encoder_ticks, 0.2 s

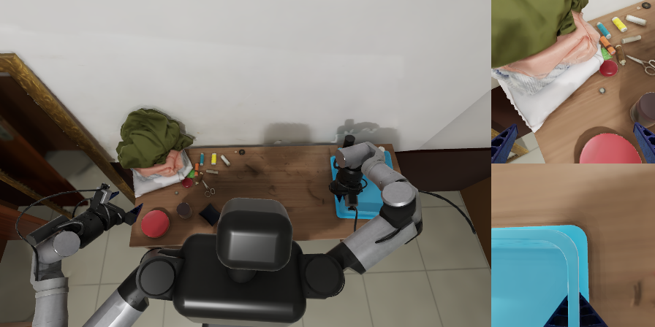R joints 79 -142 -65 -85 -113 76 110, 320 -402 41, -35 -10 -93, 0 99 -11, 5. L joints 66 50 69 -130 126 53 137, 237 415 204, 74 -32 -59, -38 -92 1, 103. Camera -43 -9 1136, 43 1 -90, 4 -100 1
2947,433,1304,1085,761,2909,3300,5,2799,2612,2830,572,3478,2653,3607,103

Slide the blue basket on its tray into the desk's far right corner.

2956,418,1296,1140,750,2908,3262,0,2799,2612,2830,572,3478,2653,3607,103
